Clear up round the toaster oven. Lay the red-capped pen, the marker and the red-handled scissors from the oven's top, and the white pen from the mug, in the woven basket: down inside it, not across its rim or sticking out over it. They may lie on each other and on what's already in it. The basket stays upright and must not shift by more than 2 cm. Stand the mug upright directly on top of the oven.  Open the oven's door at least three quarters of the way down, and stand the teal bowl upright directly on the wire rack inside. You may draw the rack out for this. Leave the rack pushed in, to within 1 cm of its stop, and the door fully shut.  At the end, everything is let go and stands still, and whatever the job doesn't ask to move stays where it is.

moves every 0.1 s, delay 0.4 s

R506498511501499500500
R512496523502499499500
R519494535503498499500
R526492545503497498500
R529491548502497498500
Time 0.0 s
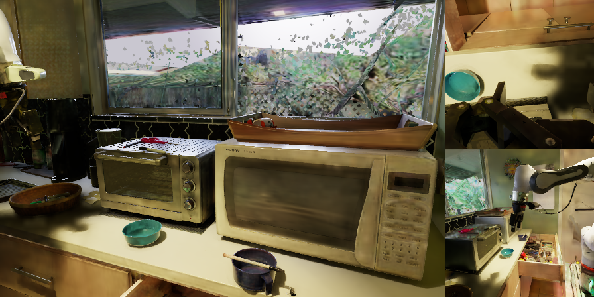C511 R370535433506598516411497546088e345471304

R530491551502496498489
R529490553502496498489
R528489552503496498491
R528489552503496498493
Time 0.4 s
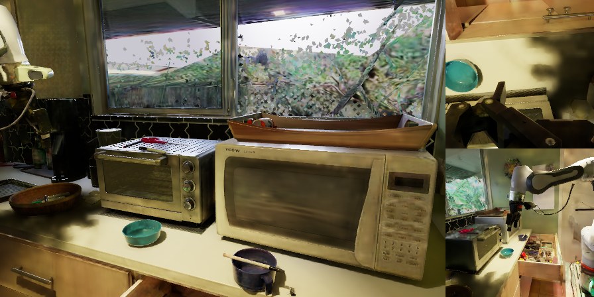C511 R374534441507598520411497545088e348471309

R529488552503496497493
R528488551503496497494
R528488551503496497493
R529488552503496498493
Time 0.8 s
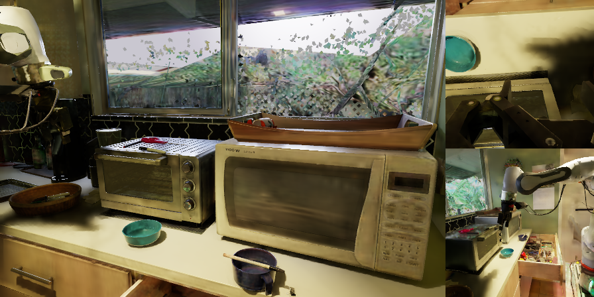C511 R381532453507597523409497542076e353470320

R528488551503496498495
R529488552503496498493
R530488553503496498493
R529489552503496497493
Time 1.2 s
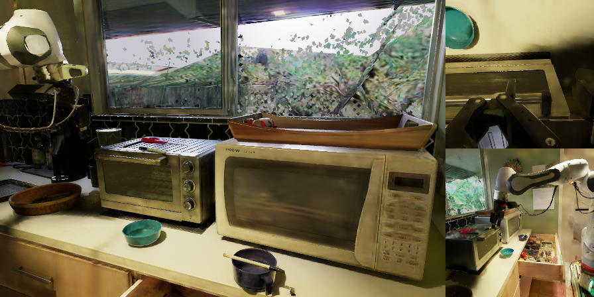C511 R388530466509596526408498540062e358471330

R529489552503497497494
R529489552503497498494
R528488551503496498495
R526490549502496498493
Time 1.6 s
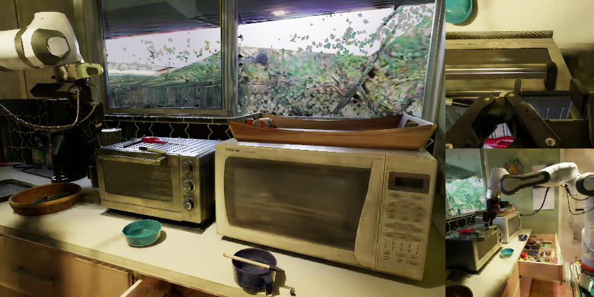C511 R396528480510595530407498537055e365475342

R524492545502497498493
R519494537501497498493
R515498531500497498495
R512501526500498498495
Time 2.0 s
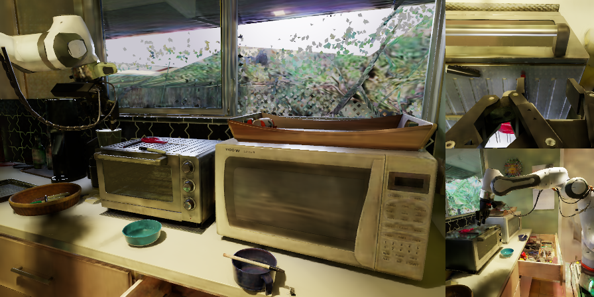C511 R403527491511594533406498535049e370480352

R510502522500498498495
R508502518
R508501515
R507500513
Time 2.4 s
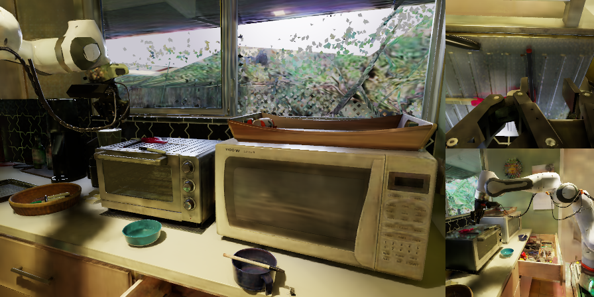C511 R408527500511593535406498533037e374485360

R506501510
R506502508
R505503507
R505501505
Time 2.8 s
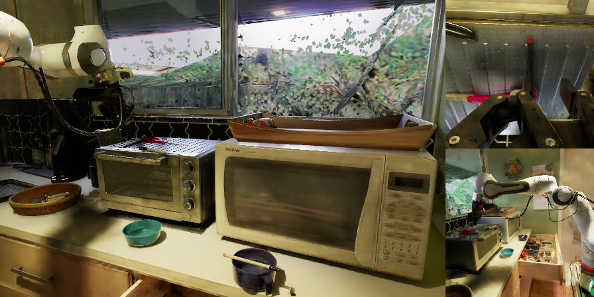C511 R409529504511593536405498533037e375488364

R505499504
R504497504
R504495504
R504495504
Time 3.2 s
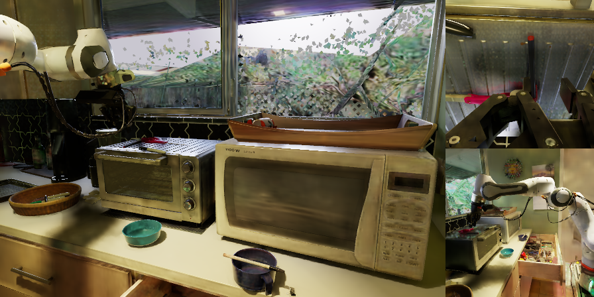C511 R410532505510593536405498532037e376490366

R504495503
R503497502
R502498501
hold
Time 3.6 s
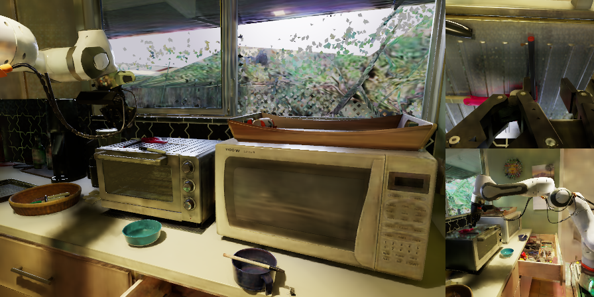C511 R410532506511593536405498532037e376490366

hold
hold
hold
hold
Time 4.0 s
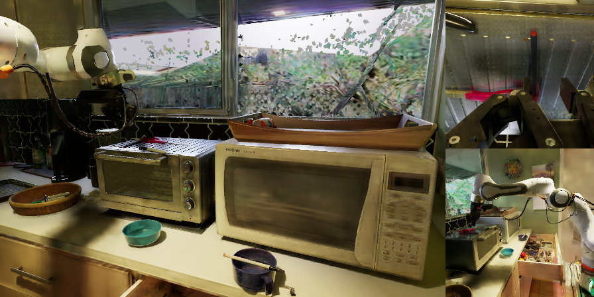C511 R411531506512593535405500532037e376491367

hold
R505512507500498500500
R510524515500497500500
R513528519500496500500
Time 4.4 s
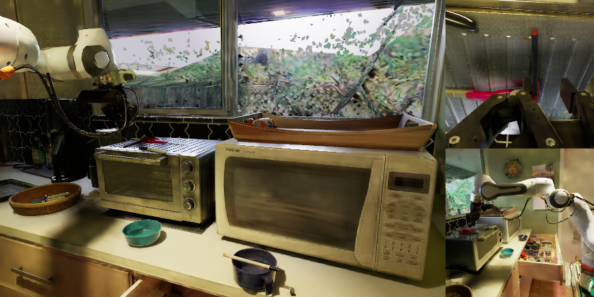C511 R411531506512593535405500532037e376492368

R513533522501497500500
R511532523502498500500
R507522519503499500500
R504512514503499500500
R502503510503499500500
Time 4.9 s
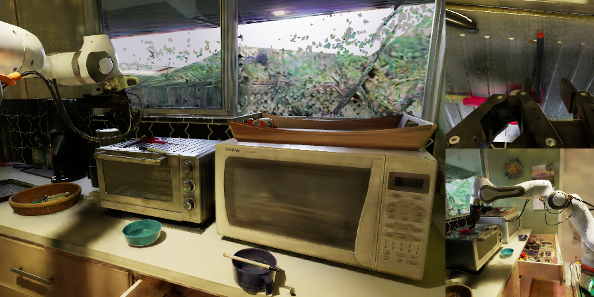C511 R413538509511594533404501529037e378495371

R501503508
R501505508
R501505508503500500464
R501505507503500500464
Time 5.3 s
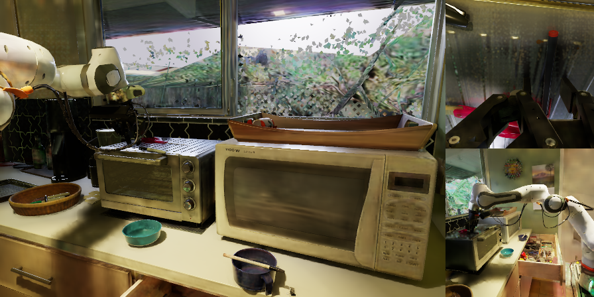C511 R415544512510594534404501528037e379499374

R501505506502500500466
R502506505502500500476
R502506504501500500485
R503506504501501500493
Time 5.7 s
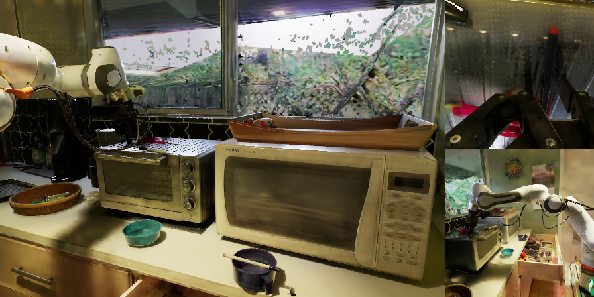C511 R415544513510593535404500527020e379499374

R503506503501501500493
R502506503501501500493
R501506502
R501506501
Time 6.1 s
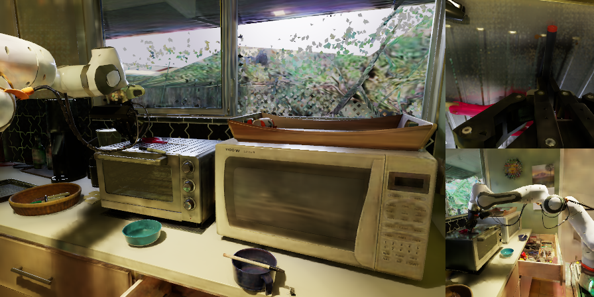C511 R415544513510593535404500527007e379499374

R500506500
R500506499
R500506499
R500506499
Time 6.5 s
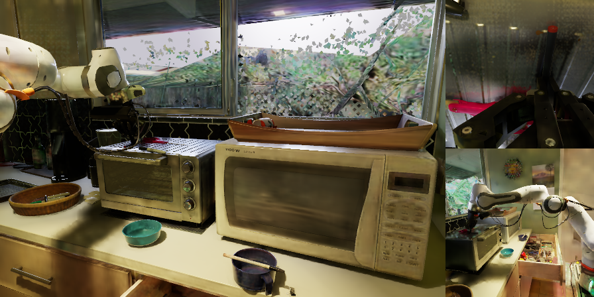C511 R415544514511593536404500527007e379499374

R500506499
R500506499
R497491489
R495476479
R495476479
R495476480
R494479482
R493484484
R493486484
R494487485
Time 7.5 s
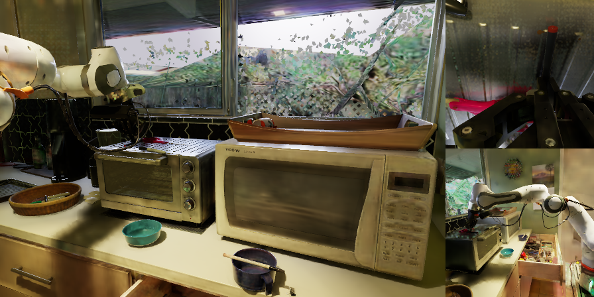C511 R415541513511592537404501527007e379498373

R494487486
R494489489
R494493493
R496498498
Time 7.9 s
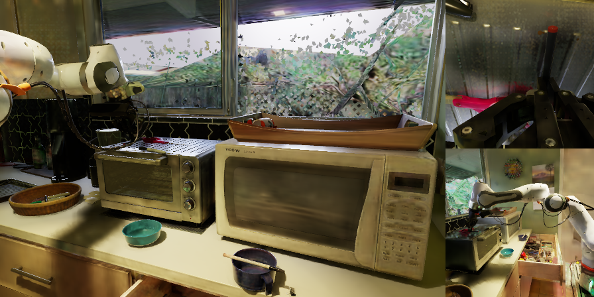C511 R415540511512592536404501528007e378496371

R498502501
R500503503
R501502504
R501500504
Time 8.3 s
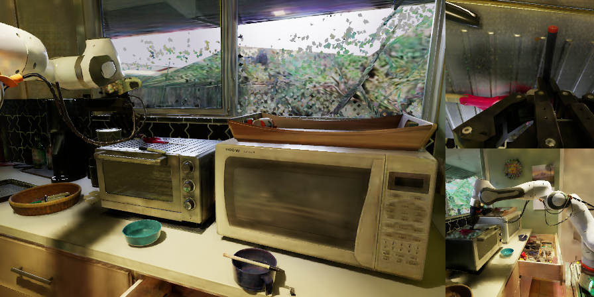C511 R414537509511593536404501528007e378494369

R501500504
R501500505
R501500505
R501500505
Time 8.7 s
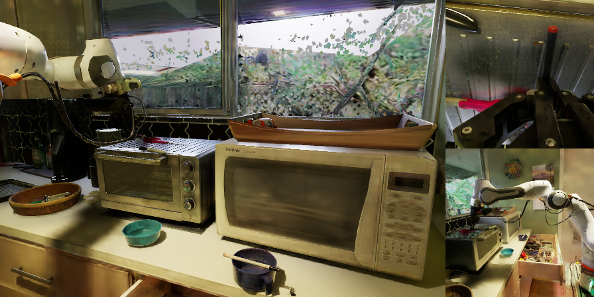C511 R413538508511593535404500528007e378494369

R501499504
R501499504
R501499504
R501499504
R501499503
R501499503
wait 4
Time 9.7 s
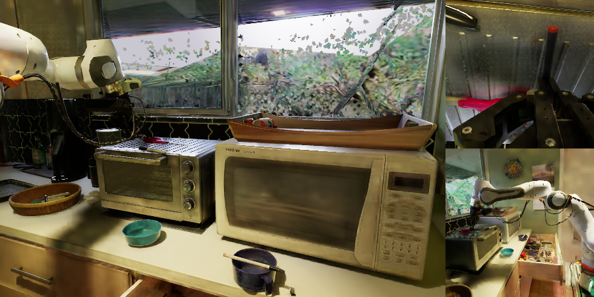C511 R414538509510593536404500528007e378494370

hold
R486500501500496500493
R473500503500493500493
R460499505500491500493
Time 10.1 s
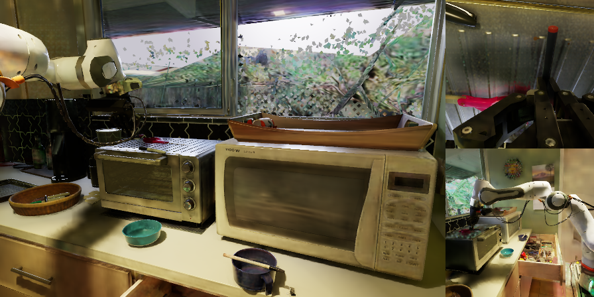C511 R414538509510593536404500528007e378494370

R453500505500489499493
R452501504499489499493
R452501502499488499493
R453502501499488499493
R455502500499488498493
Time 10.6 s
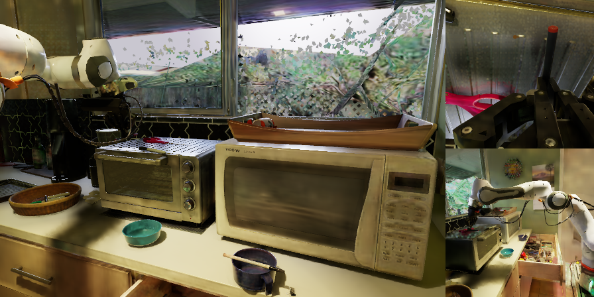C511 R404537512507593537402499522007e376494370

R455503500499488498493
R454504500499488498493
R454504500499489498493
R454507501499488498493
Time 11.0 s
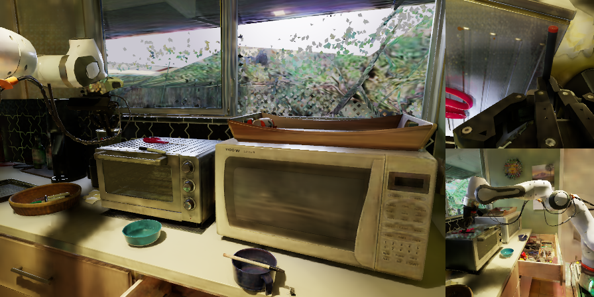C511 R389536515503592538401498511007e373494371

R455510501499488498493
R457512502499487498493
R459517503499487498493
R460520505500487498493
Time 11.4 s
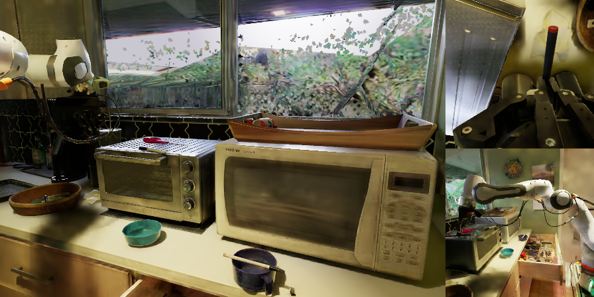C511 R373536517497592538400498498007e369495373

R462526506500487498493
R464530506500486497493
R468536505500486497493
R471540504500487497493
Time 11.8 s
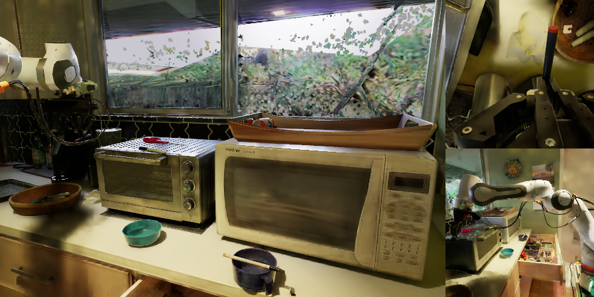C511 R361540518493593537401498488007e367496374

R474542503500487497493
R477544502501488497493
R479545501501488497493
R480545500501488497493
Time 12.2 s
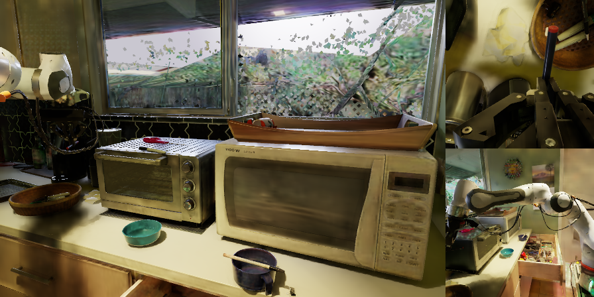C511 R350549521488593536403497475007e366499377

R480545499500487497493
R480545499500487497493
R479544500501488497493
R480545501501489497493
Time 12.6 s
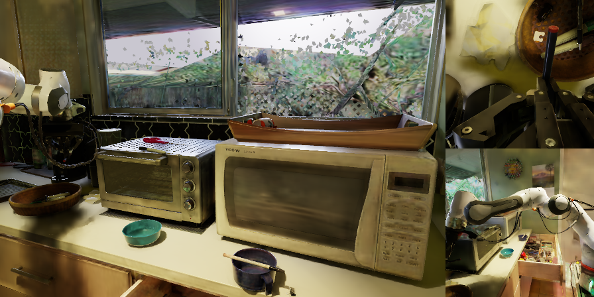C511 R343562523484592535406497465007e365503380

R481547500501489496493
R484544500501490496493
R487542499501491496493
R491537499501493497493
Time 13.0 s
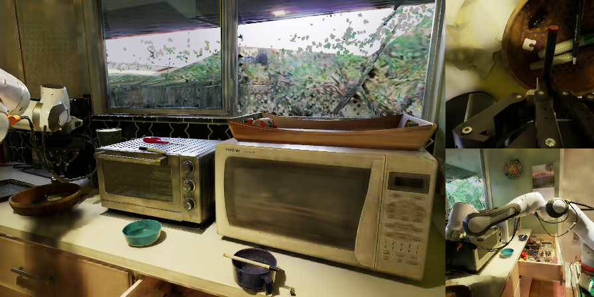C511 R336577524480592532411497454007e365508384

R494527498501495497493
R497523497501496497493
R498520496501497497493
R498518496501497497493
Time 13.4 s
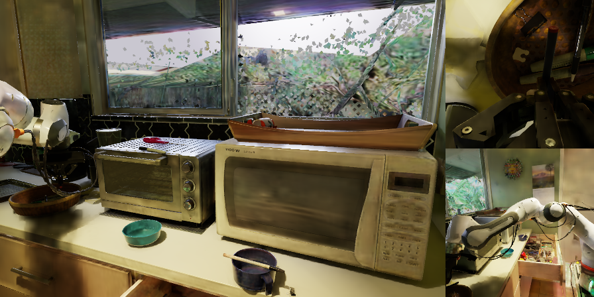C511 R332588525478592531414497449007e365513387

R498517495501497497493
R499515495501497496493
R499514495501497496493
R500513495501498496493
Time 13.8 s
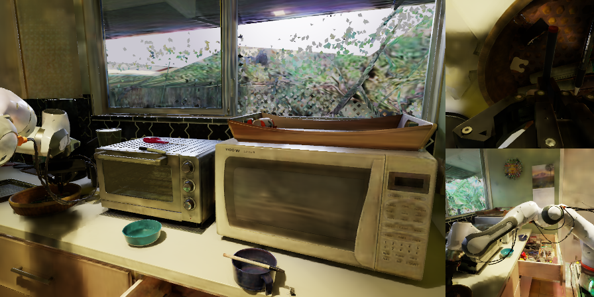C511 R332594526477592531415497448007e365516388

R500513495501498497493
R500513495500498497493
R500510494500498496493
R501507495501498496493
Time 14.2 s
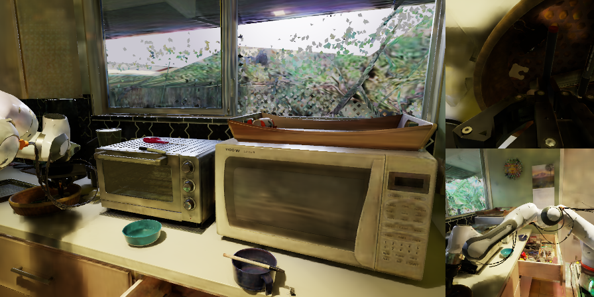C511 R331598526477592531415497447007e365517389

R501504495501498496493
R501503495501498496493
R501503494501498496493
R501503494501498496517
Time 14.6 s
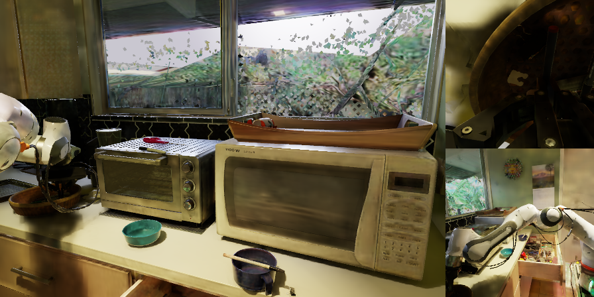C511 R331600526477592531415497447007e365518389

R501503494500498497517
R501500494500499497516
R502498496500499498507
R503496497
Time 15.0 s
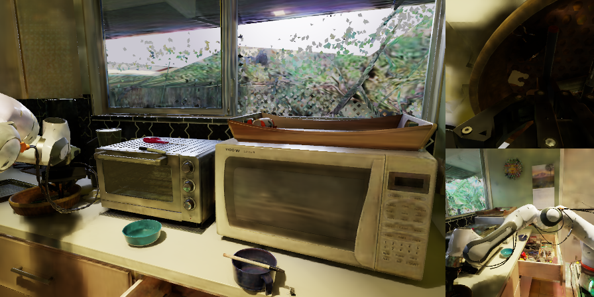C511 R331601526478592532416498447007e365518389

R502496497
R501498498
hold
hold
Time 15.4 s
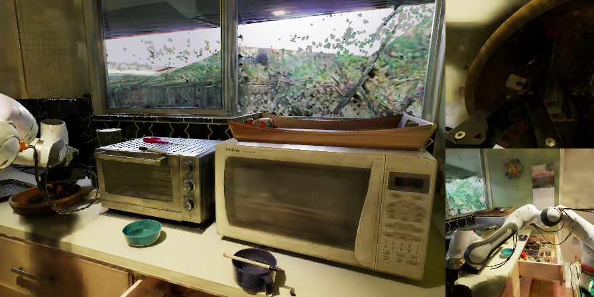C511 R331602525479593532416500445024e365517389

hold
hold
hold
hold
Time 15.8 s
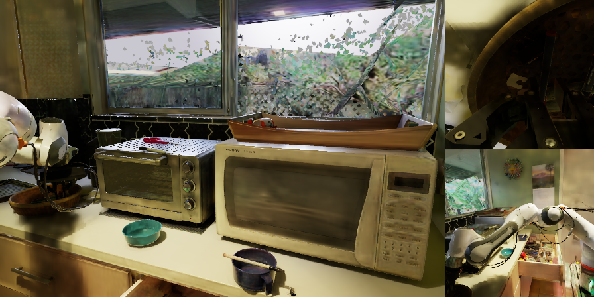C511 R331601524480593531416500445024e365516388

R501487499
R503474497
R507455491500499499500
R510440484499498498500
R513432474498496496500
R515430468498494494500
R516432464498493493500
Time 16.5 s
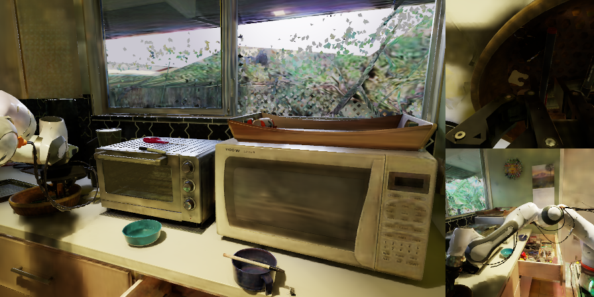C511 R332596525481592533416502445024e365513387

R517436462498493492500
R518439461498492492500
R518440462498492492500
R524442465499491491500
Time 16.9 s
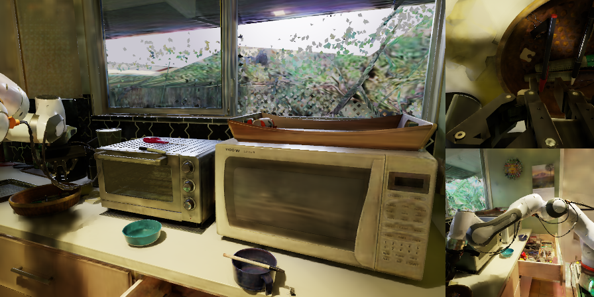C511 R337575521485593534419508443024e366503380

R528443468499491491500
R531452473499492492500
R532461478499492493500
R533471484499493493500
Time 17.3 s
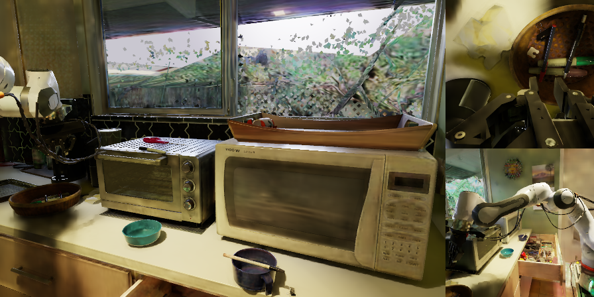C511 R345553511493594534425517436024e366492370

R534477488498493494500
R537482492498493494500
R540484496499493494500
R542484500500493494500
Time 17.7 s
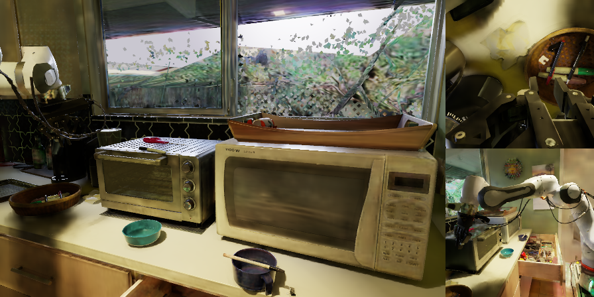C511 R357540506500594535431525432024e366486363

R544486504500494494500
R545488506499494493500
R545489507499494493500
R545491510500494494500
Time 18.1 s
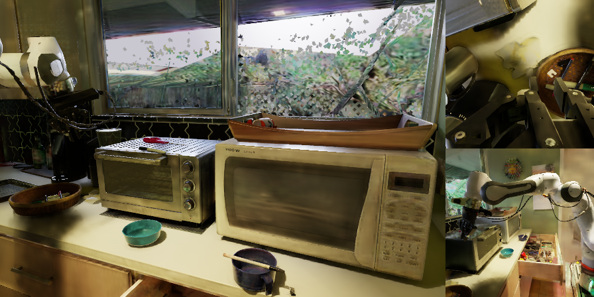C511 R369536504503594535437529428024e368485361

R546493513500494494500
R546495515500494495500
R547496516500494495500
R547496517500494495500
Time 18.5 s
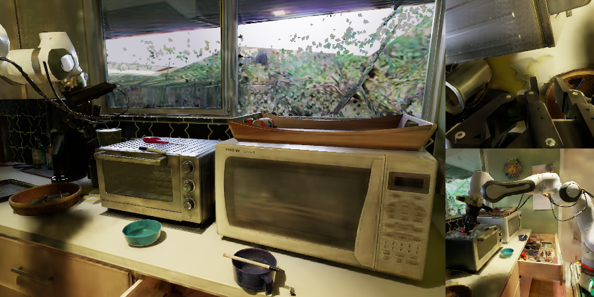C511 R381533504508593536442534426024e370485361

R547496516500494495500
R547496516500495495500
R548496517500495495500
R547496517500495495500
